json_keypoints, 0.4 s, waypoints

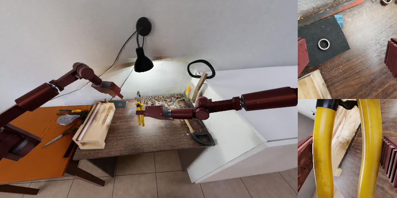R 606 45 164, 33 86 -38, 39 -50 -78, 53. L 799 226 126, 31 -33 -89, -42 -89 19, 64. Base. Camera 258 -2 605, 72 1 -69, -1 -100 -2
{"right": {"points": [566.5, -58.4, 210.0, 592.2, 63.0, 192.3, 620.8, 26.9, 135.8]}, "left": {"points": [761.8, 265.8, 232.9, 781.1, 188.5, 133.8, 816.4, 263.0, 118.1]}, "base": [0.0, 0.0, 0.000]}

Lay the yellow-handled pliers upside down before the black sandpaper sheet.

{"right": {"points": [534.0, -46.3, 238.3, 570.0, 69.3, 236.1, 575.3, 62.5, 204.9]}, "left": {"points": [761.7, 265.8, 232.9, 781.0, 188.4, 133.8, 816.6, 263.1, 118.2]}}
